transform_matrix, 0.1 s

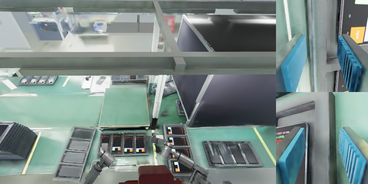R 519 -59 37, 54 40 -74, 1 -88 -48, 32. L 380 285 39, 31 7 -95, 95 1 31, 30. Camera -55 68 1220, 69 -4 -72, -3 -100 2
right matrix: 0.839 0.006 0.545 0.519 -0.256 -0.878 0.404 -0.059 0.481 -0.478 -0.735 0.037; gripper: 0.032
left matrix: -0.027 0.951 0.307 0.380 0.998 0.006 0.069 0.285 0.063 0.308 -0.949 0.039; gripper: 0.030

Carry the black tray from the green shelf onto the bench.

right matrix: 0.839 0.006 0.544 0.517 -0.255 -0.878 0.404 -0.061 0.480 -0.478 -0.736 0.049; gripper: 0.072
left matrix: -0.024 0.952 0.305 0.378 0.998 0.003 0.068 0.284 0.064 0.306 -0.950 0.051; gripper: 0.070
